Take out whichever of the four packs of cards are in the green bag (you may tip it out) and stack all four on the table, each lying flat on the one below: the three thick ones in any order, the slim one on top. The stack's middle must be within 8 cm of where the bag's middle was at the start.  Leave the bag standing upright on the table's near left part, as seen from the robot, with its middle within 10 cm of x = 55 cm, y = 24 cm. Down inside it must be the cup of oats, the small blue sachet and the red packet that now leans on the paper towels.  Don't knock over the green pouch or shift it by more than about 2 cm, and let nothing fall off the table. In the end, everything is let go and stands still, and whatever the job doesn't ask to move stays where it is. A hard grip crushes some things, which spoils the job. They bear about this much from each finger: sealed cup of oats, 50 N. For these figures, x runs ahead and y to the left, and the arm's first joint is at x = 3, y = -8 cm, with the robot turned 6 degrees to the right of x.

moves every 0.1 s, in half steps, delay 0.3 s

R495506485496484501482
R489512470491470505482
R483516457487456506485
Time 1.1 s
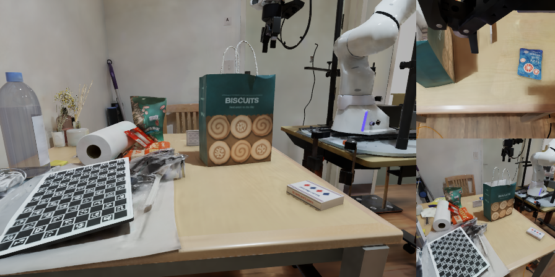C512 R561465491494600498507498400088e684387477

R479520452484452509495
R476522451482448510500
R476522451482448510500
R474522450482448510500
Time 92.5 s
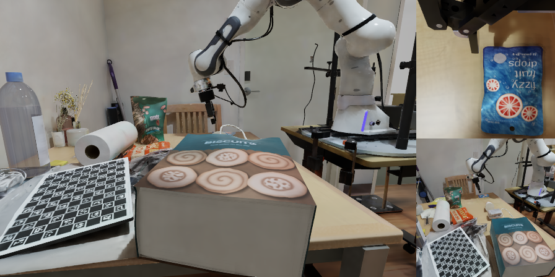C512 R509543533527596498492500400088e577411485

R503498497
R504500499
R506500498
R506500498
R504500499
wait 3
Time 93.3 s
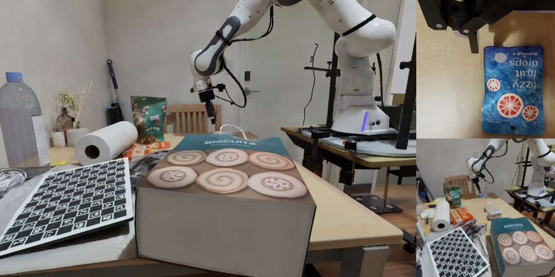C512 R510544533527596498492500400088e577411484

R506520500501502502500
R513540500
R513546502501504504500
R509552503
R504552505
R499550504
R495548504
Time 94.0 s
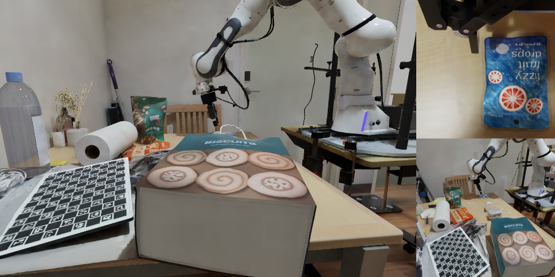C512 R513547532527596497491500400088e577412484

R492544502
R490536501
R489532504
R489532504
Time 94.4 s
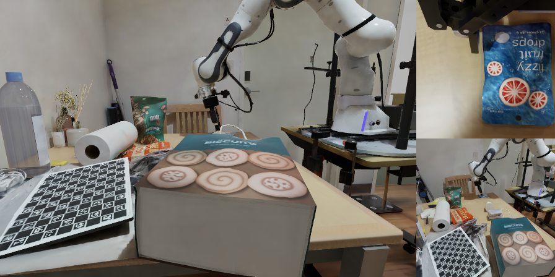C512 R515551533527596497490500401088e576413484

R490534503
R490534503
R490530503
R488526502
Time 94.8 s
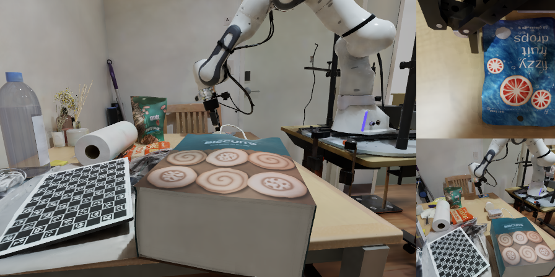C512 R515554533527596498490500401088e575414484

R486522502
R486518502
R487518504
R487518504
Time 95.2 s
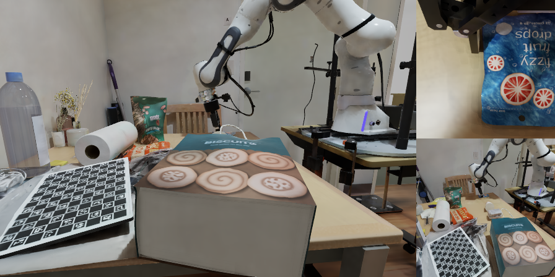C512 R516556532527596498490501401088e575415484

R489516504
R493512504
R493506504
R493502504
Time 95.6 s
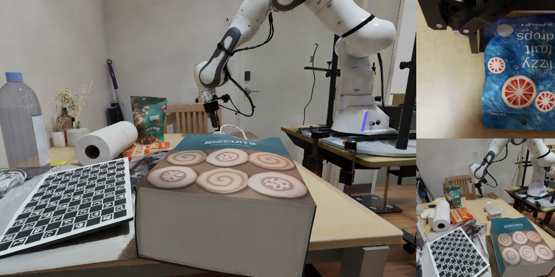C512 R515557532526596498490501400088e574415485

R492498502
R494498500
hold
hold
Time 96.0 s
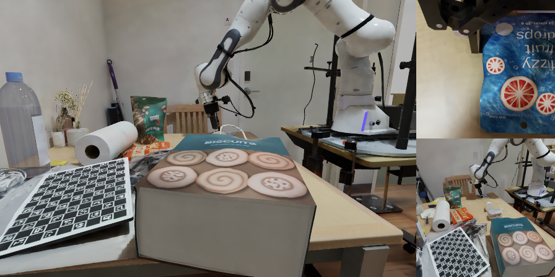C512 R515558533525597498490500400088e574416486

hold
hold
hold
hold
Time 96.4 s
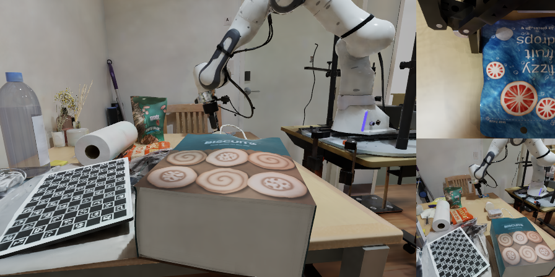C512 R514558533525597498490500400088e574416486

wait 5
R503498501499500498460
R503498501499500498460
R501498502500500500460
R502502499500500500460
R502502499500500500460
R502502499500500500460
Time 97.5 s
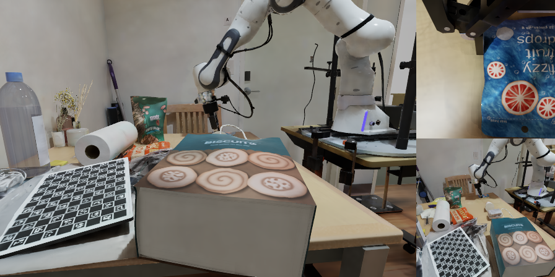C512 R514558533526597497490500400079e574417486

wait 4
R503470495
R501438491
R501412464500518500490
R504392438499534498490
R507382414499548498490
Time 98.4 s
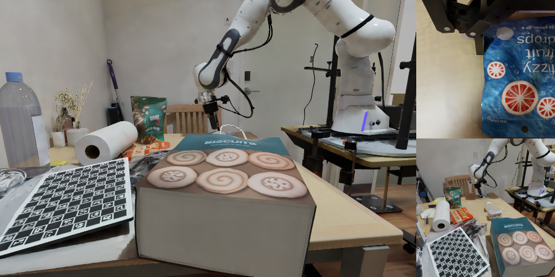C512 R514558533526597497490500400079e574417486

R512384398497554499490
R516394390497556499490
R520404389497558497490
R523420392497556497490
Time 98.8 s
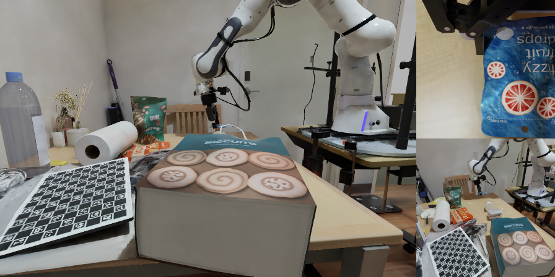C512 R512545526526596493476499403079e578410483

R522434397497554499490
R523450418497546499490
R522460416497544499490
R521466412497546499490
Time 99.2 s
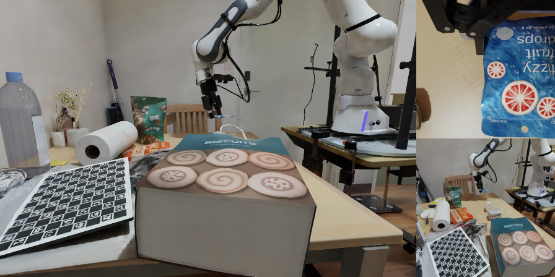C512 R511533510524596485452498412079e585401479

R521470418497542499490
R516476411497542499490
R513480408500544500490
R511486413500542500490
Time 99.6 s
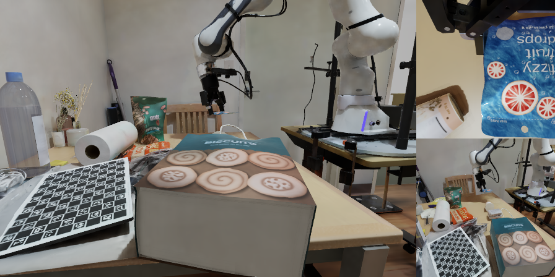C512 R511528498521595478435497424079e589397475

R511488409501542502490
R510490405499544503490
R510490411499542503490
R511490409499544503490
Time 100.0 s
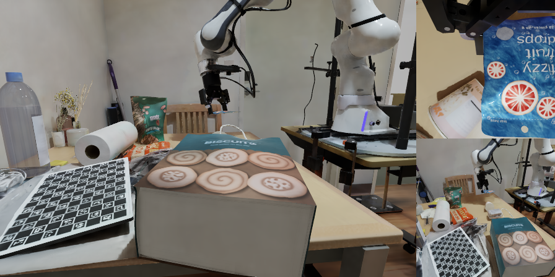C512 R512527485519595474422498437079e592394472

R511490407501546502490
R511490415501542502490
R512488410501542502490
R511488409499544503490
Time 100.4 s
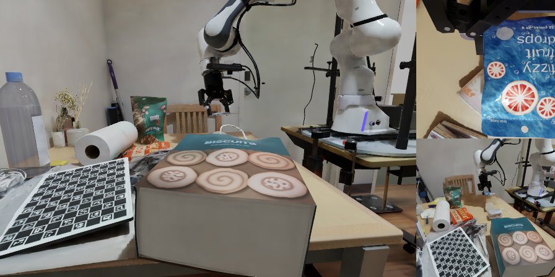C512 R512527473515594470413498450079e595392469

R511488415499542503490
R511490413498544501490
R513492412498546501490
R512492423500544500490
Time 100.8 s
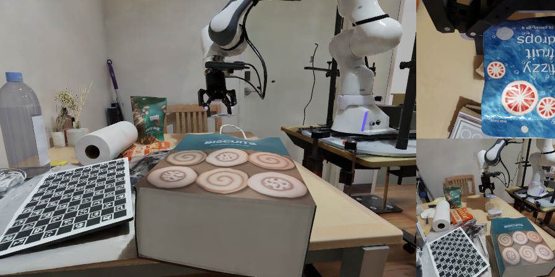C512 R511527460509594467405498467079e597391466

R513496421500544500490
R512498417500546500490
R510498424498542501490
R511502421498542501490
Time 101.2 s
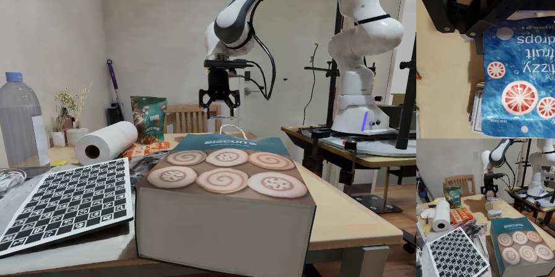C512 R511527445502594465401498488079e600390462

R510506419498544501490
R510510424500542500490
R509516422500544500490
R505524421500546500490
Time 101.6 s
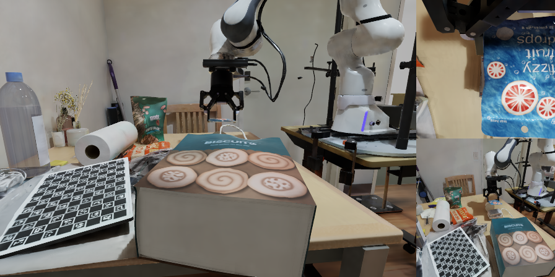C512 R511528431496593464400499507079e601390459

R503526430502544499490
R501536430502538499490
R494540428502534499490
R490534447500526500490
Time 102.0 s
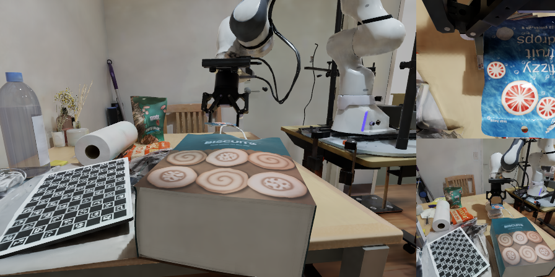C512 R512530418490592463403499526079e601391454

R482538443499518503490
R474542437495514504490
R474534450495510506490
R473536439492508507490
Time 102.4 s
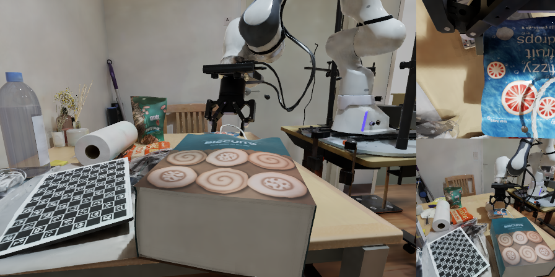C512 R513535407487593465407501537079e600394448

R471538434488504510490
R473530448490504509490
R470532444489502512490
R468532439487504512490
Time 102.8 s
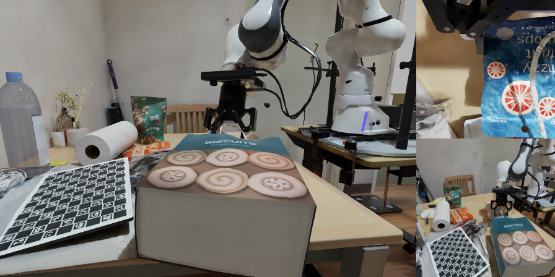C512 R512539398485591461409502541079e596398445

R468532432483504514490
R470532436483502514490
R473528454488502510490
R474526464490502509490
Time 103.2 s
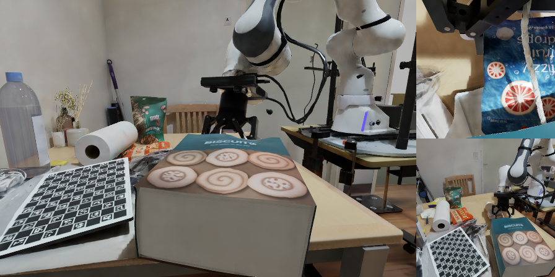C512 R510543387481587454409502541079e591403443

R476522470492504509490
R481518472494504508490
R483516478496504508490
R486516483498504507490
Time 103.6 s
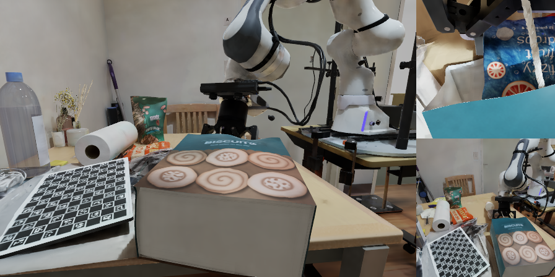C512 R508547378478582447409502541079e586409442

R488514489499502504490
R489514493
R491514492
R491514490
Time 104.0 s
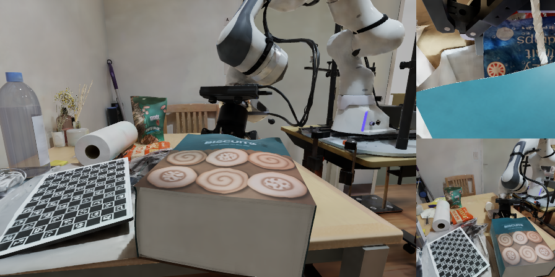C512 R506548374476579444409501541079e584412441

R494514494
R495512497
R497510503
R497508505505504503490
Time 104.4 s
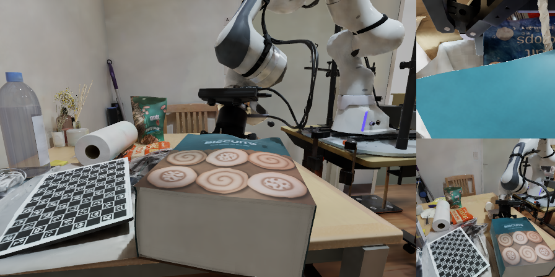C512 R506549372476578443409502541079e583413441

R497508505505504503490
R498508507505504503490
R497506505
R499504503
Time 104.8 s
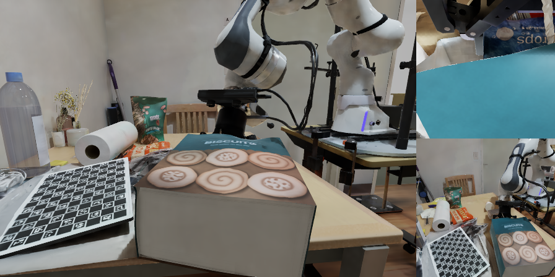C512 R505550371476578443409502541079e583414440

hold
hold
hold
hold
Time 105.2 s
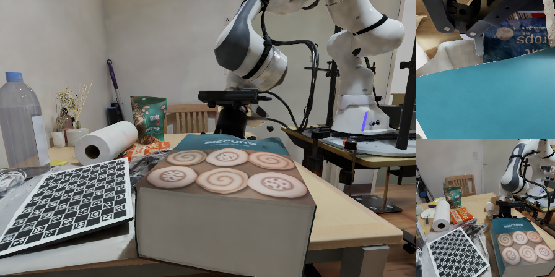C512 R505551372474579444409500542079e583415440

R510480531500500500514
R518460559500498500510
R529440587500498500510
R540420607
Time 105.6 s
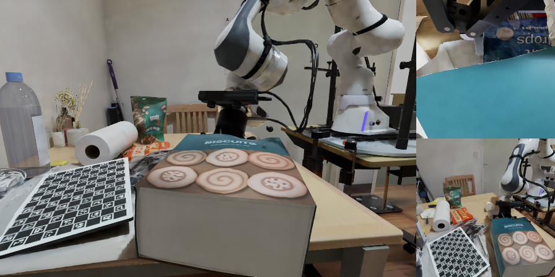C512 R505551372474579445410500543079e583415440

R543416612496496499500
R548418607491492499500
R548428600491490497500
R546438601491488497500
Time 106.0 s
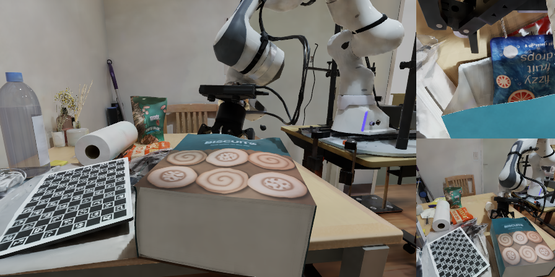C512 R505546382472580447410497544088e585409444

R544446600491486497500
R542450600489484497500
R542458602489484497500
R543464604489484497500
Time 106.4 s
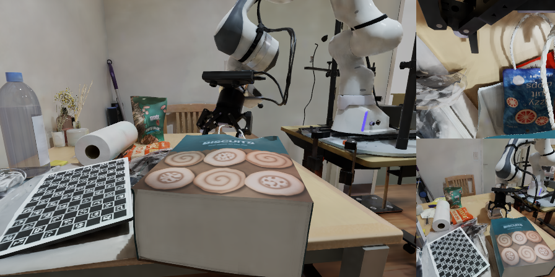C512 R506538396472578444409497542088e590400453

R543470604489484497500
R543476604489486497500
R542480602489486497500
R544482600488486495500
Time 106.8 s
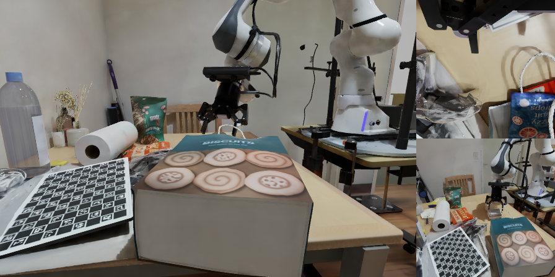C512 R506534410474576440407497537088e593395460

R543484598488484495500
R542484596488484495500
R542484596489486497500
R541484565491490497500
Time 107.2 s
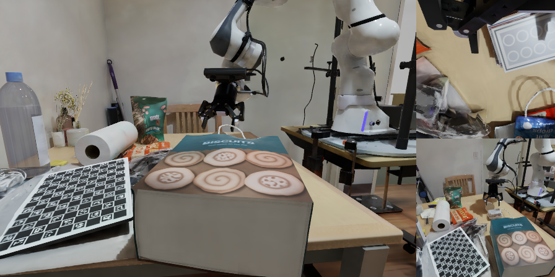C512 R507533426476574437405498532088e593394466

R543486564490488495500
R544488566490486495500
R542492581490486495500
R537498591488486495500
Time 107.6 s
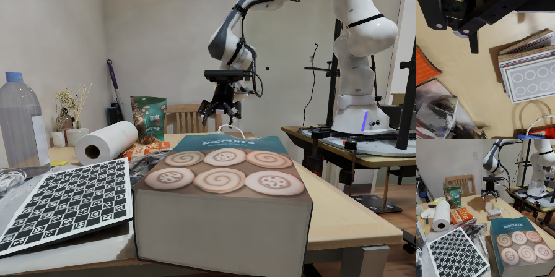C512 R507532440478571433404497529088e593394472

R534506596488486495500
R530514589488488495500
R526516563488490495500
R524518549489490493500
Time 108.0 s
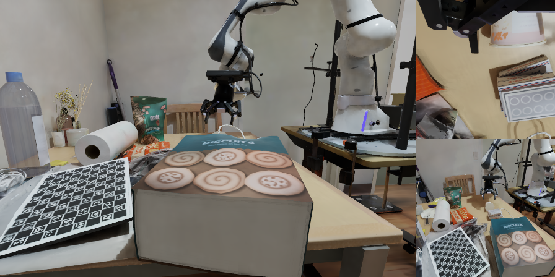C512 R509532452481570431403497524088e593394477

R524518537489488493500
R523516533491488492500
R522512531491490492500
R523510528491492492500
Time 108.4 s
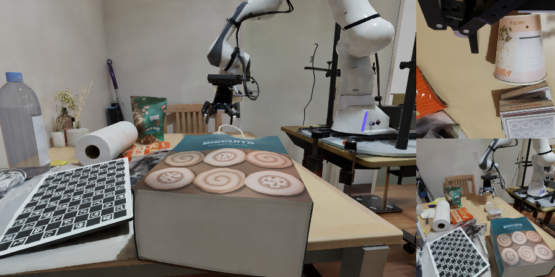C512 R510534464482568429402496521088e590396482

R525506526492492494500
R526504521492492494500
R525504519491492492500
R527502519491492492500
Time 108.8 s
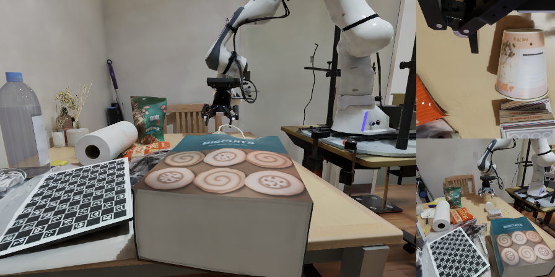C512 R510537468484567428402496519088e587399484

R527502519491494492500
R528500514491494492500
R528498508493494492500
R526496504493494492500
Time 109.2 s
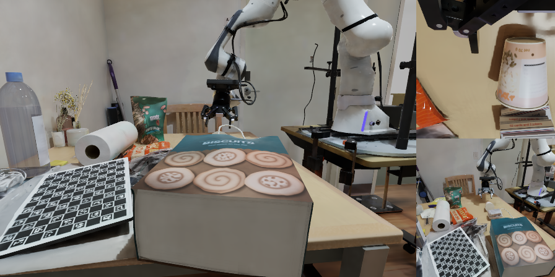C512 R510538471485566427402496517088e586401485

R527494500493494492500
R527494500493494492500
R527494500493496492500
R523496501496498493500
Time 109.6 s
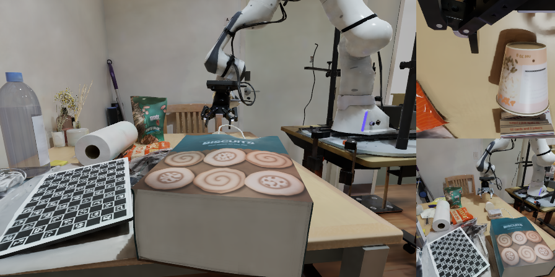C512 R510539472485566426402496517088e585402486

R515496502496500495500
R511498501
R506498498
R503498497
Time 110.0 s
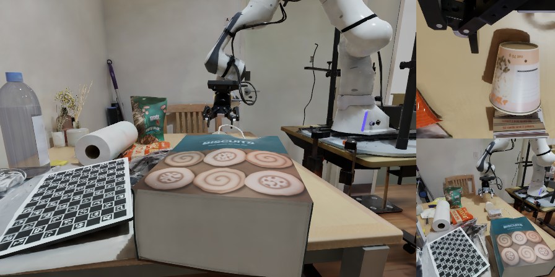C512 R512538473488565425401498514088e585402487

hold
hold
hold
hold
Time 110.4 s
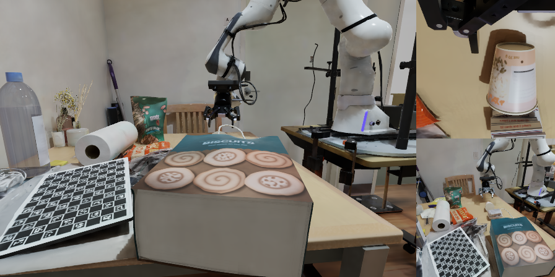C512 R513538473488564424401499515088e585402487

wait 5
R498512480
R495528464
R493542450
R488550449
R488550460503500501500
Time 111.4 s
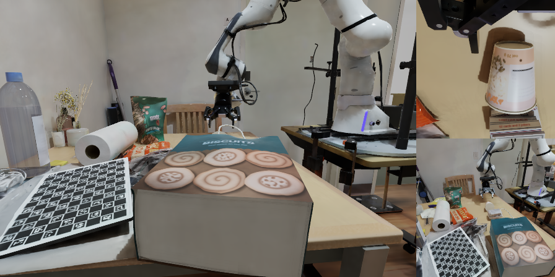C512 R513538472489564424401500515088e585402487

R487548471
R484542482
R479538488504502505500
R476534491504502505500
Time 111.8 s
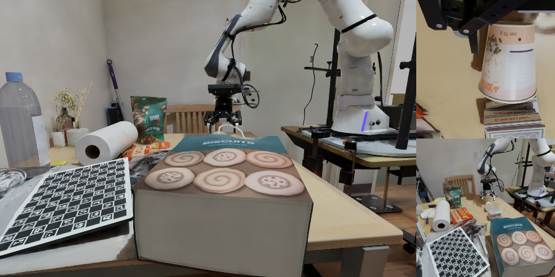C512 R514543463491564423401502513088e583403485

R474532491502502508500
R474530491502502508500
R474532491502502508500
R475532493502502508500
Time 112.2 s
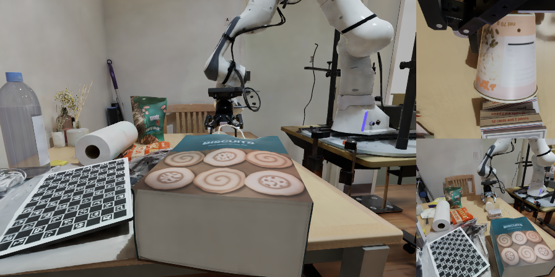C512 R514546460492564424401503513088e582405484

R475530495502502508500
R477526501502502508500
R478524503502500508500
R476520505502500508500
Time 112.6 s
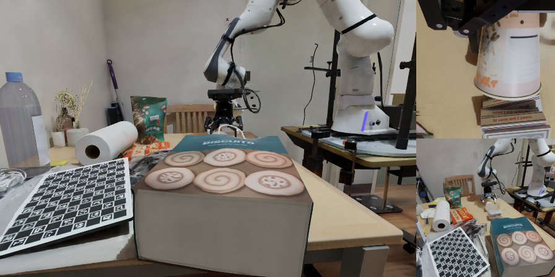C512 R514547458492564423401503514088e581406483

R476520505502500508500
R478520505502500508500
R482518503502500506500
R489514504
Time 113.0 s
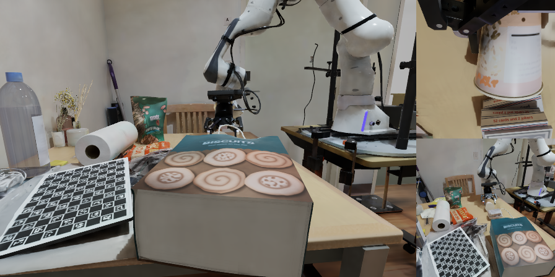C512 R514548457491564424401503514088e581406483

R492508502
R496502501
hold
R500496500
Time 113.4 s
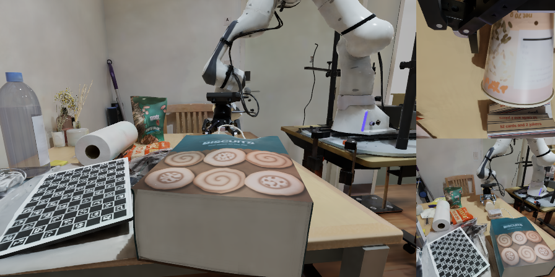C512 R512550458490564424401500513088e579408483

R502496499
R502496499
R502496499
R502496499
R502496499
R502496499
R502496499
R503496501
R503496501
R503496501
R503496501
R503496501
R504496501
R504498501
R504498501
R504500501
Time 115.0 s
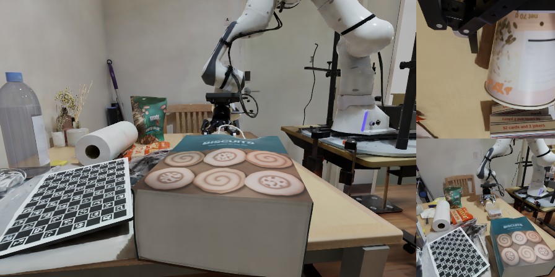C512 R511551458490564424401500513088e579409483

R504500501
hold
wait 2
R500500500500502500460
R500500500500502500460
